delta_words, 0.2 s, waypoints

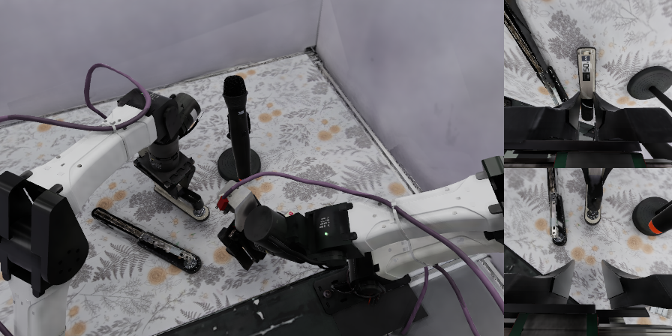R -37 656 288, -68 57 46, 55 0 83, 56. L -174 641 398, -20 97 12, 60 3 80, 26. Camera 729, -1 82 58, 100 1 0

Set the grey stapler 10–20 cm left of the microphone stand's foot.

R left 1 tipaway 0 close 1 L left 10 up 10 away 60 tipaway 2 cw 21 tipright 1 close 26
